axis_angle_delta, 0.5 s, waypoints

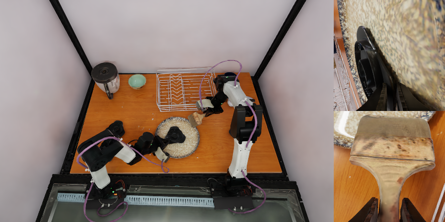R 376 -221 101, -11 38 -92, 96 28 0, 18. L 245 2 19, 45 -72 -52, -28 44 -85, 8. Camera -155 -12 967, 54 1 -84, -1 -100 -2

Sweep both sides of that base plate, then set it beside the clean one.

right position: -0.4 0.1 0.3; rotation: 0.09 0.94 -0.32 1.5; gripper: 0.0
left position: 0.0 0.0 0.0; gripper: 0.5
